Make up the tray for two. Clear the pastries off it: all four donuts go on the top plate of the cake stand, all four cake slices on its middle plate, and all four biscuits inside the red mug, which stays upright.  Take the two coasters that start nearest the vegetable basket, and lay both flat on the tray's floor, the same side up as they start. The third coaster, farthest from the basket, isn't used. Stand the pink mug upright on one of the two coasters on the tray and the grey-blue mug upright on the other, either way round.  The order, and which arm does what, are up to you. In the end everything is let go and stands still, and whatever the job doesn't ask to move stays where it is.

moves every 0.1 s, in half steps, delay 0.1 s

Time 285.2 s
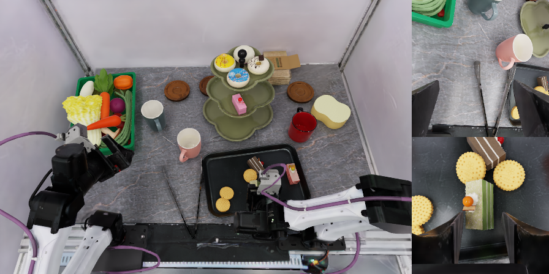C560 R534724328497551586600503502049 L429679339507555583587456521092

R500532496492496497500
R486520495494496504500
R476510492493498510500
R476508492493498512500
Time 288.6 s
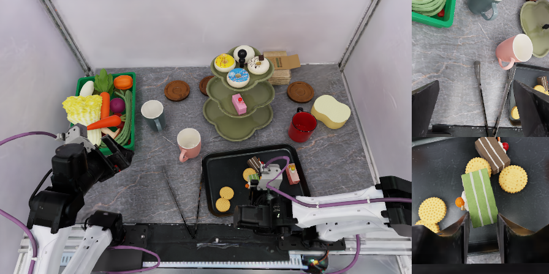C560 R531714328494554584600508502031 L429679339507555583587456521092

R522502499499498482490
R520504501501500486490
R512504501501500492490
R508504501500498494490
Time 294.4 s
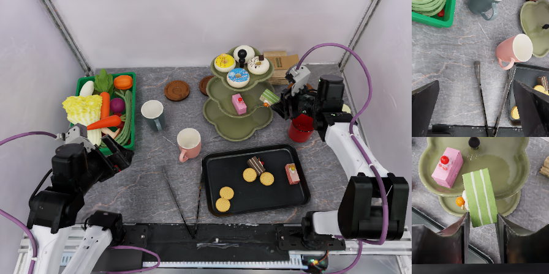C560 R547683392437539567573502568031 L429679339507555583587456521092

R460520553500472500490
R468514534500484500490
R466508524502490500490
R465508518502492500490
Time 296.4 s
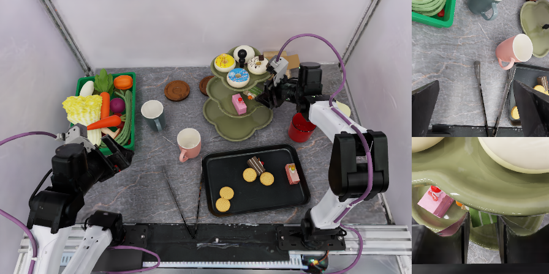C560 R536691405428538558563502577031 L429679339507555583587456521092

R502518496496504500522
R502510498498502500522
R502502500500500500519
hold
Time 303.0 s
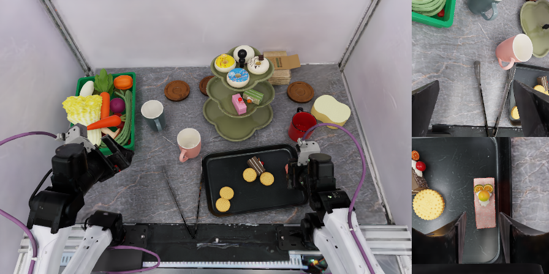C560 R566724344489568572599501514041 L429679339508555583587456521092

R495514508
R495512508502494500500
R497514508
R498514506
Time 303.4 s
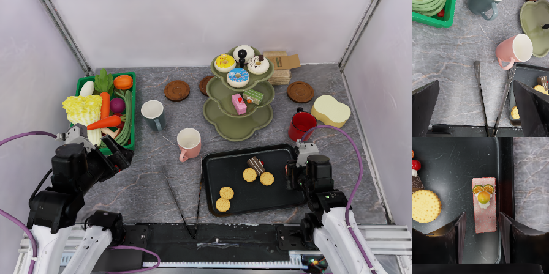C560 R566727345489568573599501514041 L429679339508555583587456521092

R496508504
R496502504502494500500
R496496504502494500500
R496498502
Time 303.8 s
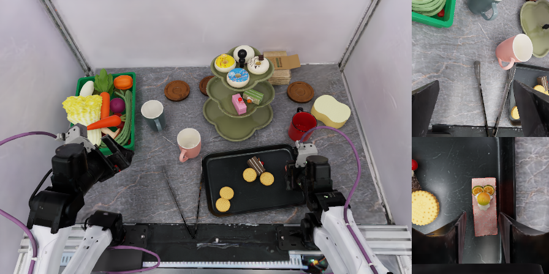C560 R566728345489568573599501514041 L429679339508555583587456521092

R496500500
hold
R496500500500496500469
R496500500500496500469
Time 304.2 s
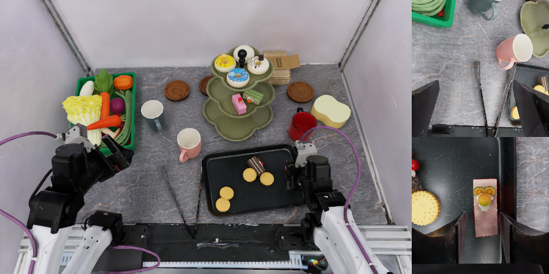C560 R565728345488568573599501515033 L429679339508555583587456521092

R498500500500498500478
R500500500500498500487
R500500500500500500487
R500500500500500500488
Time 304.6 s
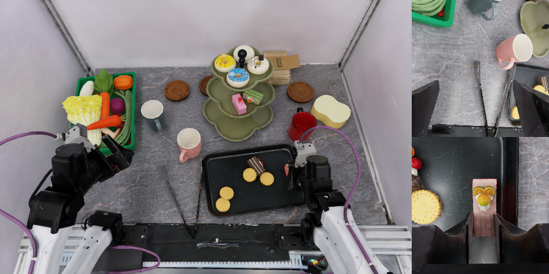C560 R565728345487568573599501517023 L429679339508555583587456521092

R502490504506502500490
R502478506512502501490
R502464500508502501490
R503458490500502500490
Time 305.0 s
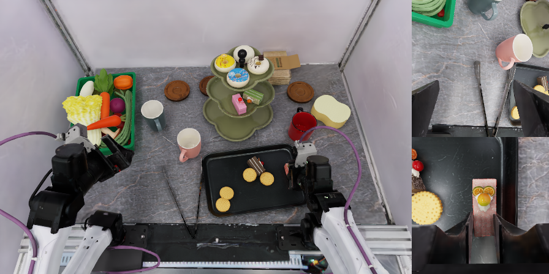C560 R565725346487564576599501517023 L429679339508555583587456521092

R503434490490502499490
R502400502490502499490
R501412508494502500490
R502450500492502499490
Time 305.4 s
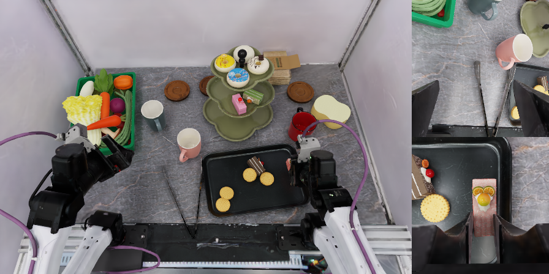C560 R565713348487564576599501517023 L429679339508555583587456521092

R503494486490502499490
R503502484490502499490
R503494490
R502490494
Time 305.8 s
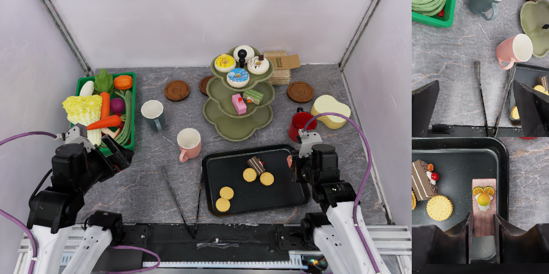C560 R565714346487568573599501517023 L429679339508555583587456521092

R502488498
R502486502
R502490504
R502494502
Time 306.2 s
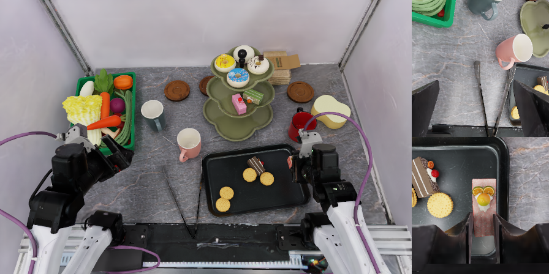C560 R565713346487568572599501517023 L429679339508555583587456521092

hold
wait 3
R487472537508484503490
R475446570516468505490
R476434593521454509490
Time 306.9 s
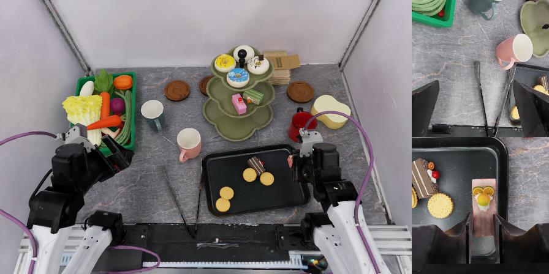C560 R565711348485568572598502518023 L429679339508555583587456521092

R479434603525442510490
R481438597529434512490
R478436593531428514490
R472434590531426516490
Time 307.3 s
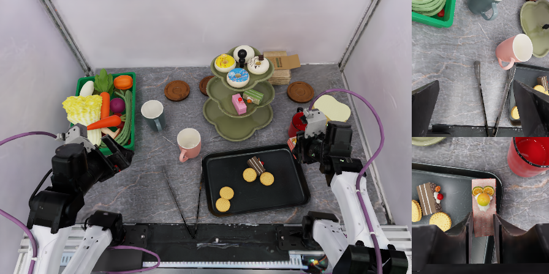C560 R566703363467563570593506537023 L429679339508555583587456521092

R470432586531426516490
R470434582529430516490
R471434576527434518490
R471440568521440517490
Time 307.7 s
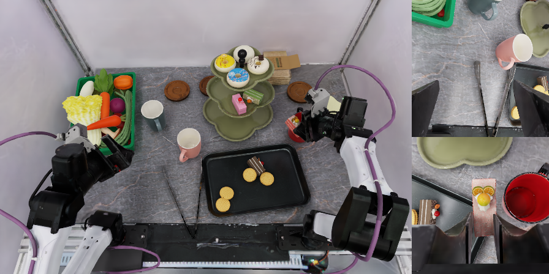C560 R567694379445553565579506562024 L429679339508555583587456521092

R474450560515444517490
R474468534511456517490
R478470533509460515490
R482470533507464515490
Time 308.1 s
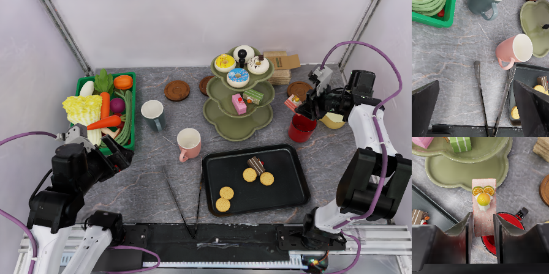C560 R567688390432546556565503576024 L429679339508555583587456521092

R485466543507466515490
R475476540507470515490
R464490524501474514490
R457496515499478514490
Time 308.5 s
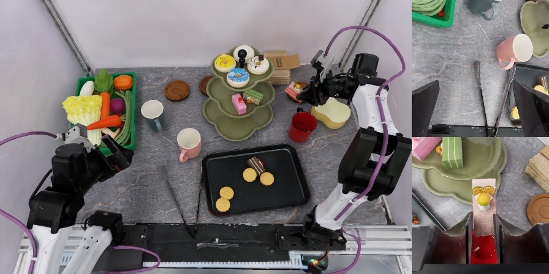C560 R568683401426543551557500582024 L429679339508555583587456521092

R461496507499482512490
R454500501499484512490
R452502497497486512490
R452504497497488512490
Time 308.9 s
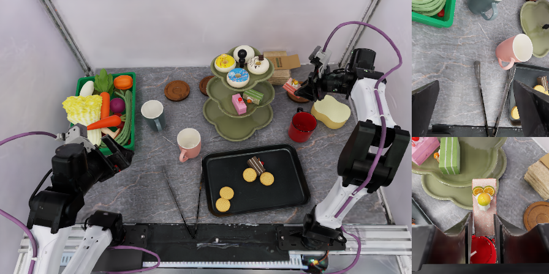C560 R566683403424542549554500584025 L429679339508555583587456521092

R454506501497490512490
R458506503497492510490
R460510503497492510490
R462514501495492510490
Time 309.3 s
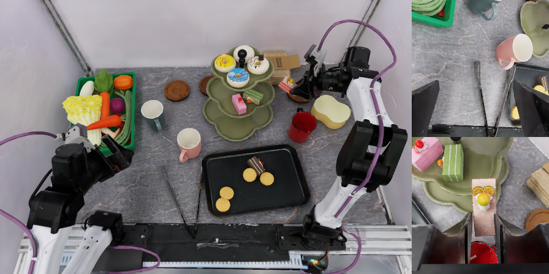C560 R562682404422541548553499585025 L429679339508555583587456521092

R468516498495494510490
R472518494493494508490
R476518492493494508490
R477520488493494508490
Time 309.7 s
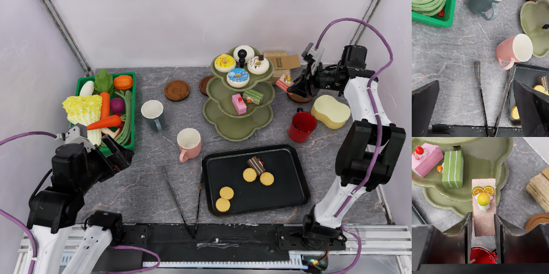C560 R561681406422540548552499585025 L429679339508555583587456521092

R479520489493494508490
R479520489493494508490
R481518489494494506490
R485512491496494506490
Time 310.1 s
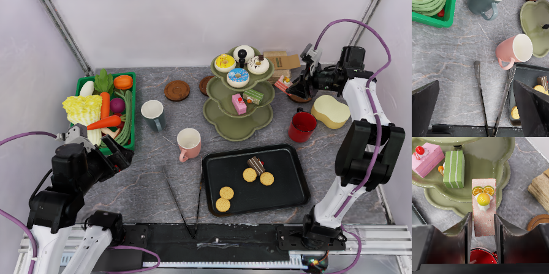C560 R559683405421540547552501586025 L429679339508555583587456521092

R490506493498496506490
R494502494
R498498496
R500496500
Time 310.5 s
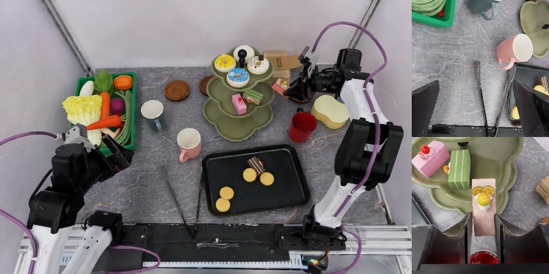C560 R558685404419538545550504586025 L429679339508555583587456521092

R502496502
R502496502
R502496502
R502498500
R502498500
R502498500
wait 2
R481498517
R460498533500504498490
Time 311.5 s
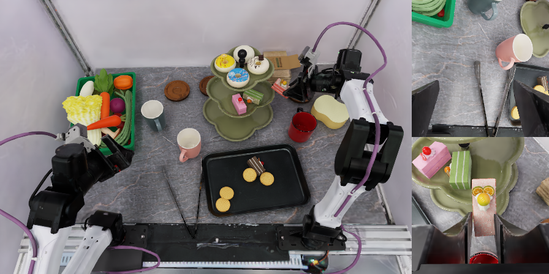C560 R558684405419538545550504587025 L429679339508555583587456521092

R441502542
R437508546500502496490
R459510539500504496490
R475514538502508494490
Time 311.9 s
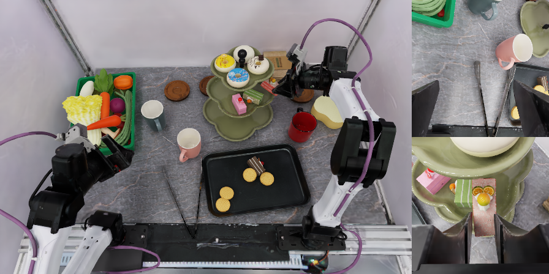C560 R547685408417537542547505588025 L429679339508555583587456521092

R485512537504508494490
R484512533504508494490
R482518529502506494490
R488518525500506494490
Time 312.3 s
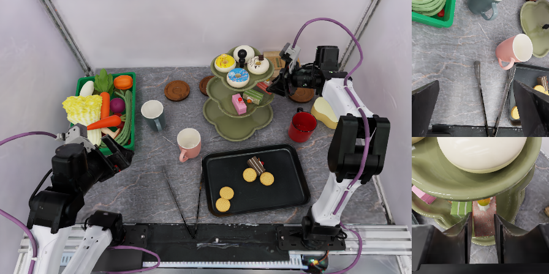C560 R543686411417537543548505588025 L429679339508555583587456521092

R493522522500506494490
R497524518500506494490
R499524518502506494490
R497528514500506494490
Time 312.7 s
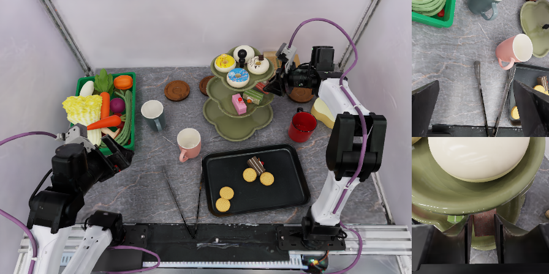C560 R542687412418537543548504588025 L429679339508555583587456521092

R499530512500506494490
R501530510498504494490
R503524510498504494490
R503520510498504494490
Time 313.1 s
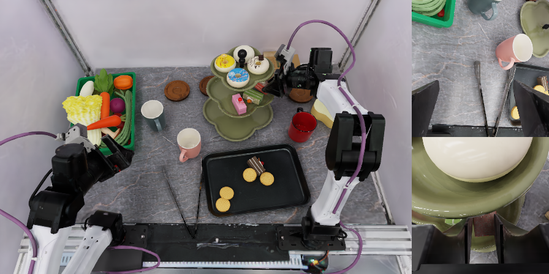C560 R542689413418537543548504588025 L429679339508555583587456521092

R503516508500504494490
R503512508500504494490
R503512508500504494490
R501512508500504494490
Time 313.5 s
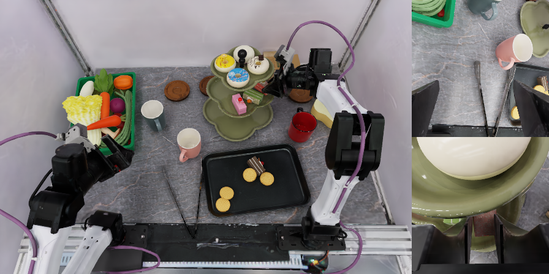C560 R542690413418537544549504587025 L429679339508555583587456521092

R502510506500504496514
R500506504502502498514
R502502502502500498512
hold
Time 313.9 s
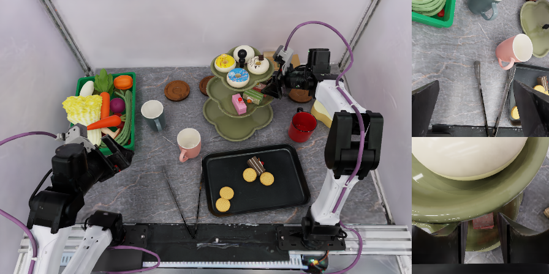C560 R542691414420539545550503587038 L429679339508555583587456521092

hold
hold
hold
hold
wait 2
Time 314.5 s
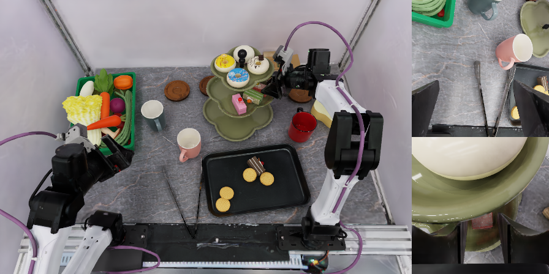C560 R542691414420539545550502587038 L429679339508555583587456521092

hold
R511482481494498502500
R521464463492494501500
R547458453494496502500
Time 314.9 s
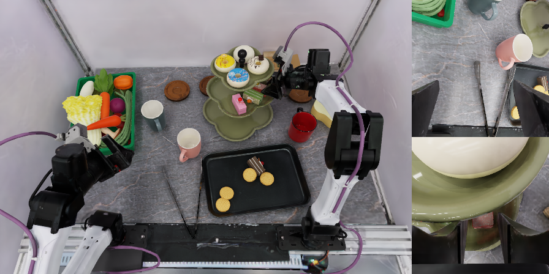C560 R542692413420540544549504587038 L429679339508555583587456521092

R567442452
R567436460510498503500
R560442450510504497500
R548456437507508492500
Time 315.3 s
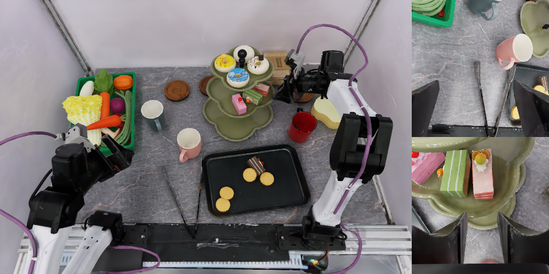C560 R554691407422543545552507585038 L429679339508555583587456521092

R530466440502508494500
R515490429497514490500
R503510426491520485500
R499524426487524483500
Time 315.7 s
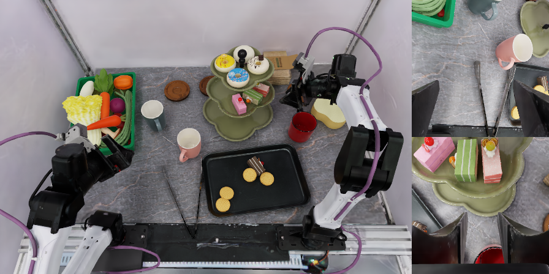C560 R556690396425547547555506583038 L429679339508555583587456521092

R497514430489526483500
R490508435493524483500
R489516429489524483500
R495510452493520487500
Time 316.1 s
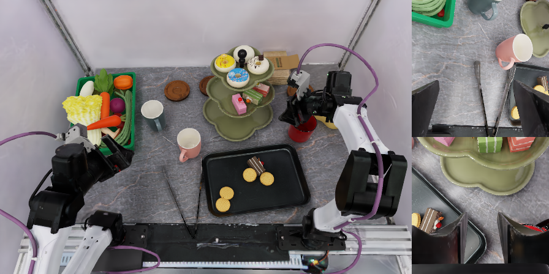C560 R554694383434557549563506577038 L429679339508555583587456521092

R495512452493522487500
R496518446491524487500
R491528427487526487500
R493510449493522489500
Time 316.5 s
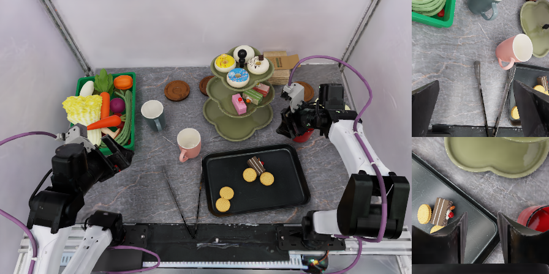C560 R552698373442565549568506573038 L429679339508555583587456521092

R495510450493522489527
R496518444489524489527
R491532423485524487519
R484530417487522487500
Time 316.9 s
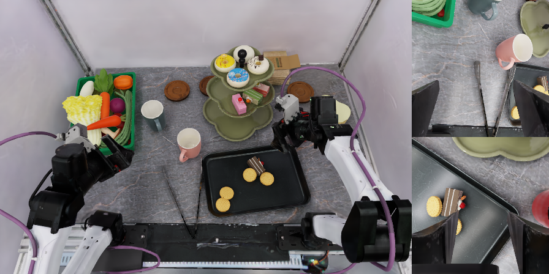C560 R549701363449570550573504568064 L429679339508555583587456521092

R481526419489522485500
R481526427489520487500
R493520451491520489500
R500524464490518493500
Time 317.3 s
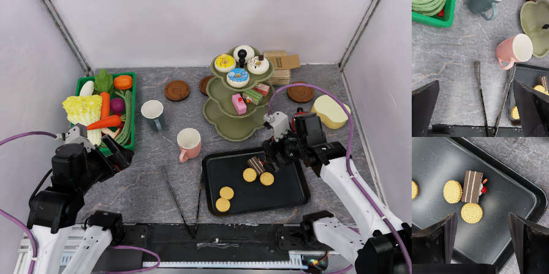C560 R544704351455575548574502567064 L429679339508555583587456521092

R502526470494516496500
R496528468494512496500
R496518476498510498500
R501514490500510500500
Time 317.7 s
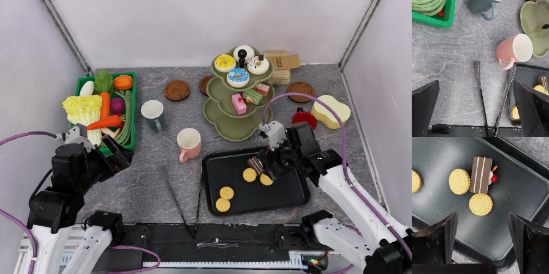C560 R543708346458578547576501565064 L429679339508555583587456521092

R504516498500512500500
R504520502502510500500
R499514508504508502500
R497510512506506504500
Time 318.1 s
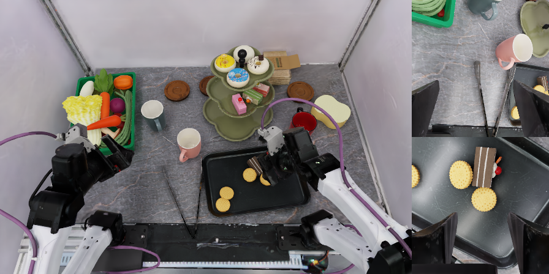C560 R544712344461580545577502563064 L429679339508555583587456521092

R495508514508506505500
R495506514508506505500
R495502514508506505500
R495496516508506505500
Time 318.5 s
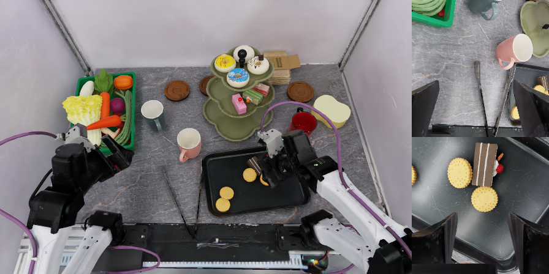C560 R544715343461580545577502563064 L429679339508555583587456521092

R495492516508506505500
R495492514508506505500
R495494512506506502500
R497494512506506502500
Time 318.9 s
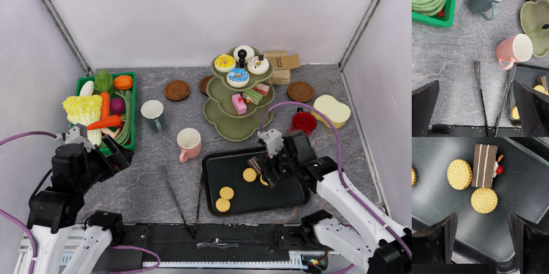C560 R543715344461580546578502563064 L429679339508555583587456521092

R497492512506504502500
R499494510504504502500
R500496506
hold
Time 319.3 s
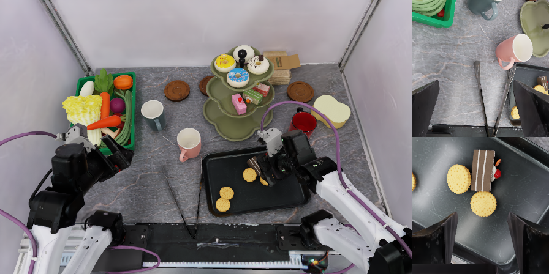C560 R543714345461578548579501562064 L429679339508555583587456521092

hold
hold
hold
R498520504502500500500
R493540510506500502500
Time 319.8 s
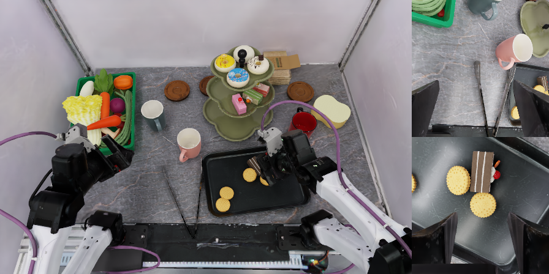C560 R543714345461578549579501561064 L429679339508555583587456521092

R492560505504500502500
R490558505502500502500
R487544509
R489532511
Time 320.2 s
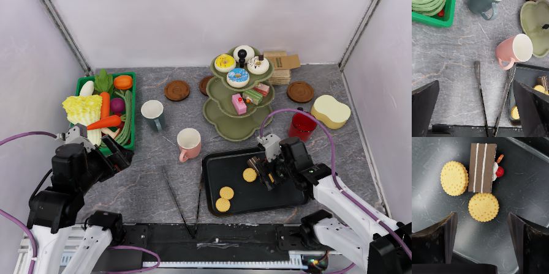C560 R543724345461578549579502561064 L429679339508555583587456521092

R491526511504498502500
R491522507
R491518507
R494516506
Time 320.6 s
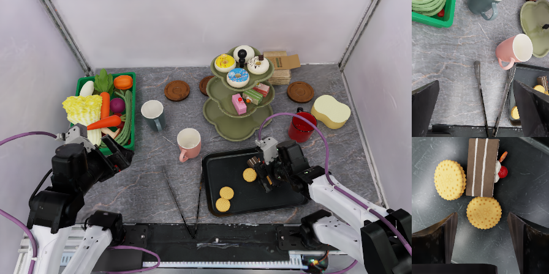C560 R543728345461579548579502561064 L429679339508555583587456521092

R494512504
R494512502
R494514502
R496516500
